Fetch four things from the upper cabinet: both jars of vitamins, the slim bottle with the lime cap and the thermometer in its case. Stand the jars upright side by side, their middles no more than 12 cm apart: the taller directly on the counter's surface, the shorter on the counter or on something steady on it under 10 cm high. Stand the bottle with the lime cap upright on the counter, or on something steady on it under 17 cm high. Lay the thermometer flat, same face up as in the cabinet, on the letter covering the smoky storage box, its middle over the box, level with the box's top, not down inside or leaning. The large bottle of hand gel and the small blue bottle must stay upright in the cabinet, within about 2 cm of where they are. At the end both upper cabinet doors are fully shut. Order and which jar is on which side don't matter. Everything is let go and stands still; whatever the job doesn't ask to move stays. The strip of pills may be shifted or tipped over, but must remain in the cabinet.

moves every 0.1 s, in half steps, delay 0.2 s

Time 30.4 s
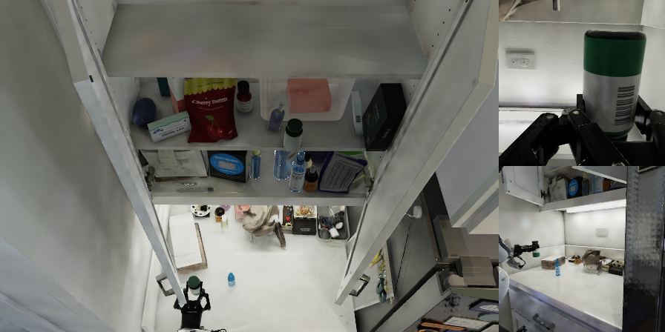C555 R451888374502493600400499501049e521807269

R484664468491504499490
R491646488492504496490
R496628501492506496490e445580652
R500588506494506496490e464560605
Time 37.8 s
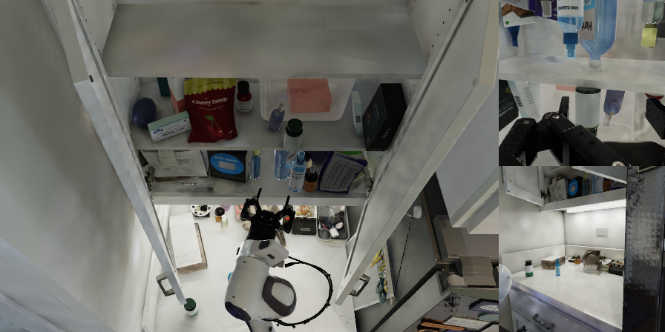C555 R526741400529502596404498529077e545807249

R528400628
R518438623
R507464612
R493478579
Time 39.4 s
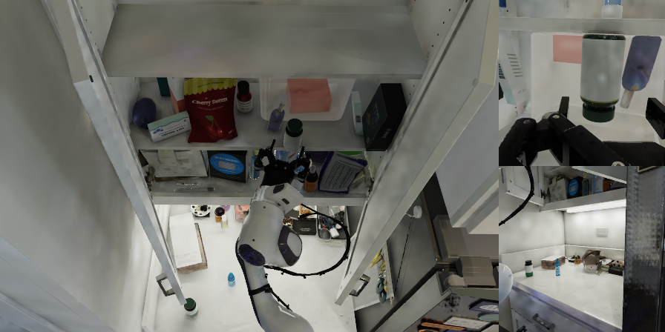C555 R533722422530502595405501530077e536806281

hold
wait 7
R500504500
R498504501
R498504501
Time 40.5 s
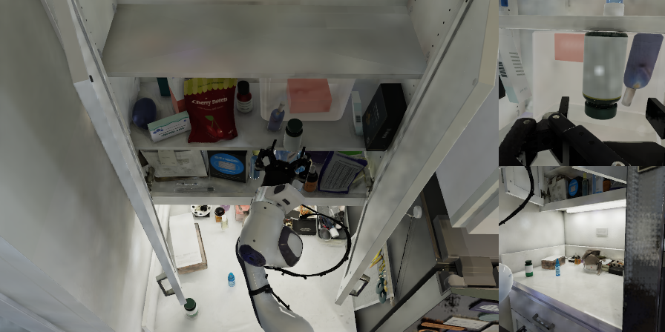C555 R533722422530502595405500530077e536806281

hold
hold
hold
hold
hold
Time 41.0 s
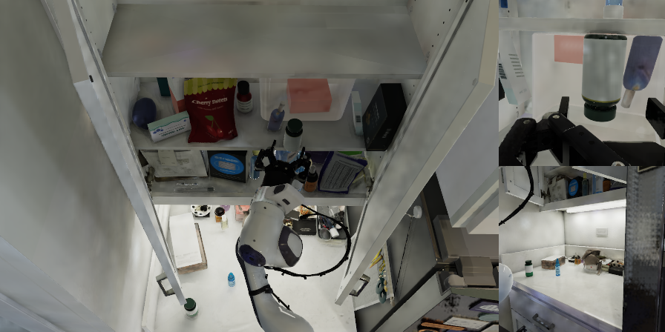C555 R533722422530503595405500530077e537806281

hold
R505500519
R510500539498502501500
R517500558
R522494571
R523490573
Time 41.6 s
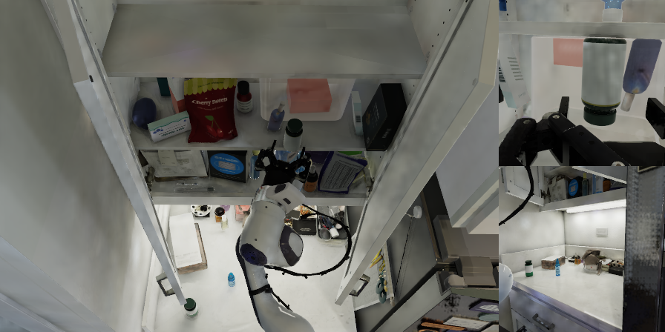C555 R534724424529505596404500529077e536807283

R522486571
R515482552506504498500
R511478534506504498500
R507478519506504498500
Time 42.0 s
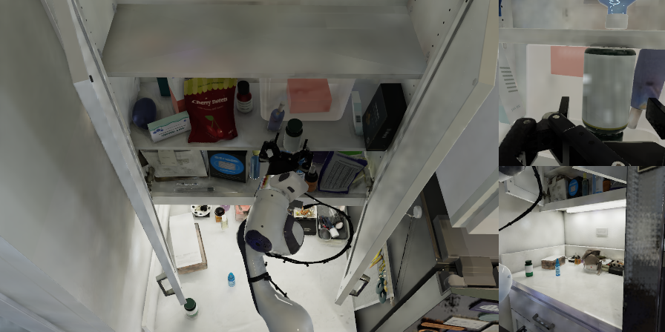C555 R536725432529506595404500529077e535809290

R508480510
R508484505504504499460
R509488507502504499460
R508488505503502501460
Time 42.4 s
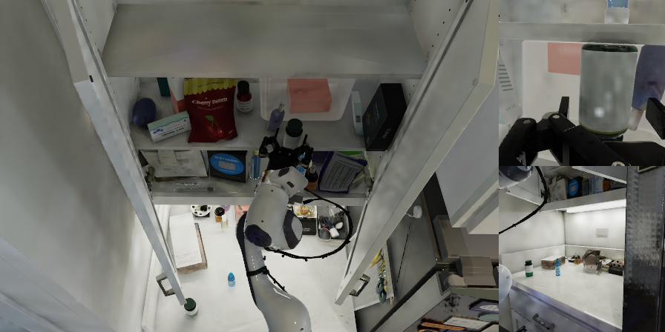C555 R536724434530505595404501530074e533811296

R505486502504502500460
R504486499504500500460
R500488496502500499460
R500492494502500499460
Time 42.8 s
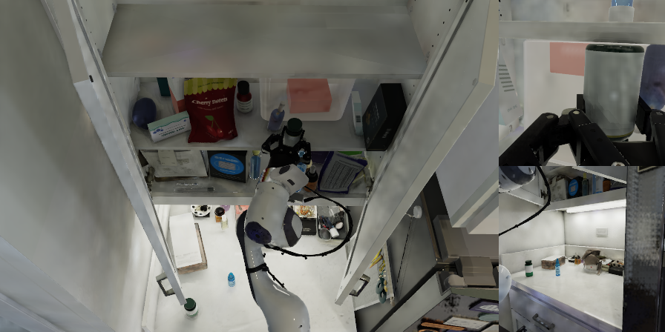C555 R537724436531505595405501531049e533812299

R500496494500500500460
hold
hold
hold
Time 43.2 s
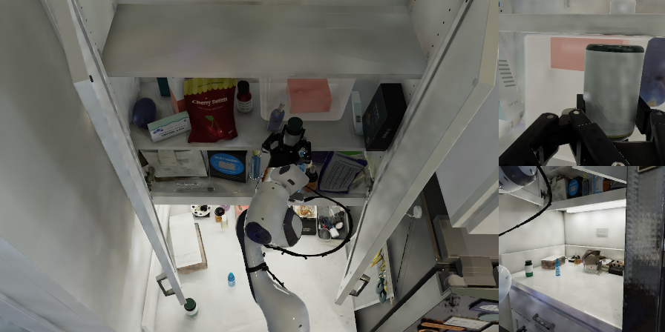C555 R537723435531504595405500531049e533812299

hold
R497496491
R494488483
R494488483
R493490486
R491496493
R492500496
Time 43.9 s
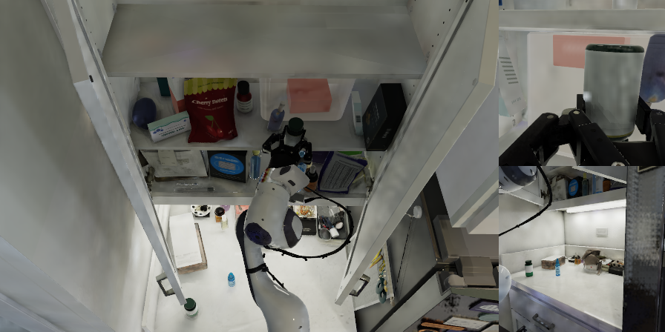C555 R537721434531504595405500531049e533812299

R493500498
R493500498
R493500498
R496500500
hold
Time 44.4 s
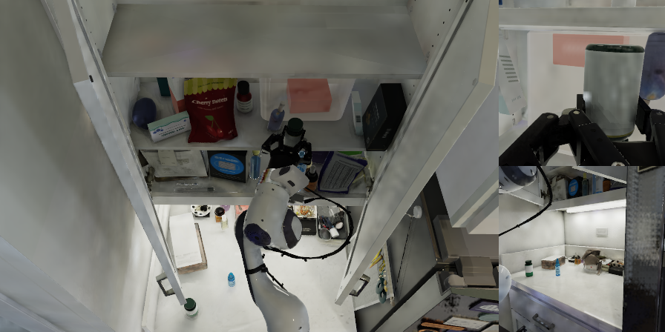C555 R537721433531504595405500531049e533812299

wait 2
R492498473
R482494447
R472506419
R466522397
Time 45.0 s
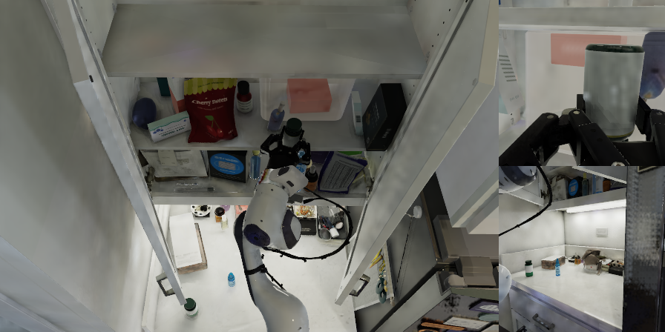C555 R536721432531504595405501531049e533812298

R462566403
R461604416
R455654431
R448688440
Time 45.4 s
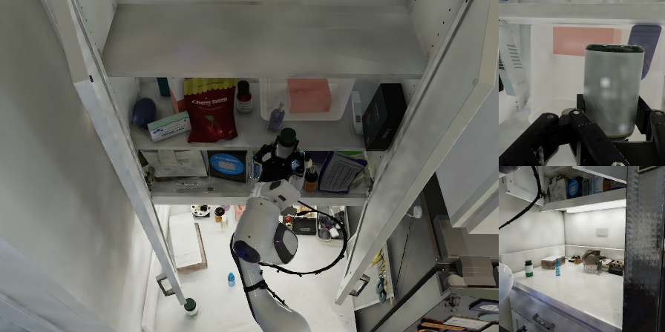C555 R530721420532503595405501532049e535807281

R442708442498496501490
R442718440
R442716436
R445712433501496502490
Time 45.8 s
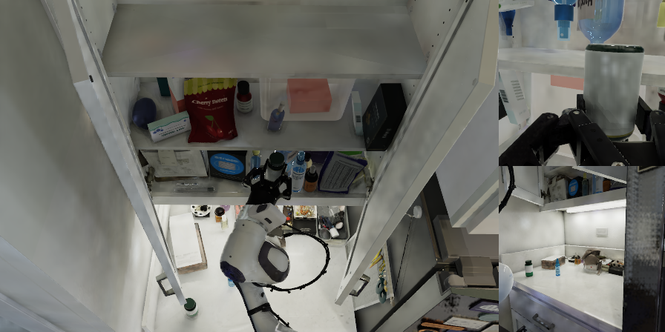C555 R522745414534506594406501534049e541805263

R447708430
R447704432
R450702433
R450700435504498500490
